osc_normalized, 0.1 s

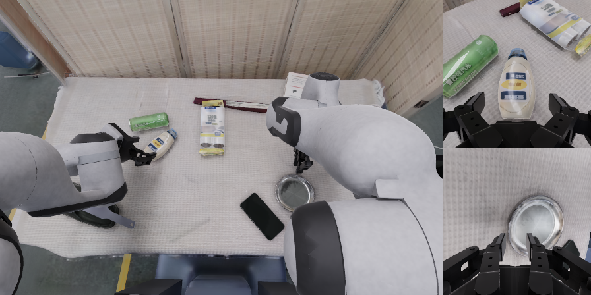R 473 -276 82, -39 -1 -92, -92 -4 39, 29. L 534 261 88, 48 -41 -78, -65 -76 0, 85. Camera 196 -31 861, 40 2 -92, 2 -100 -2

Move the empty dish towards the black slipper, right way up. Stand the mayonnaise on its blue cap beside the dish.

[-0.011, 0.010, -0.070, 0.000, 0.000, 0.000, 0.32, 0.022, -0.020, -0.079, 0.000, 0.000, 0.000, -0.99]
